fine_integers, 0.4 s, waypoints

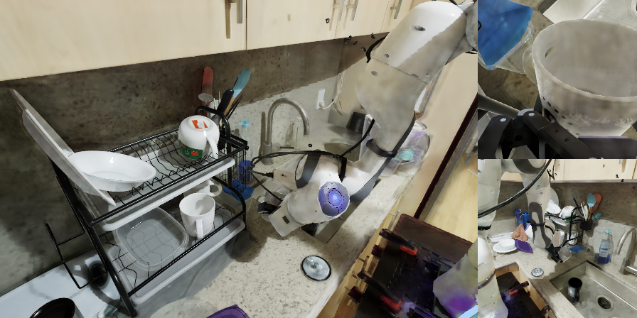R 517 87 65, 59 -31 -74, -70 -65 -29, 82. Camera 221 597 638, 57 -64 -52, -75 -66 -1
51720,8676,6540,26065,-13113,11240,8174

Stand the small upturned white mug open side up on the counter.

52547,7640,5585,25355,-8426,13886,4123
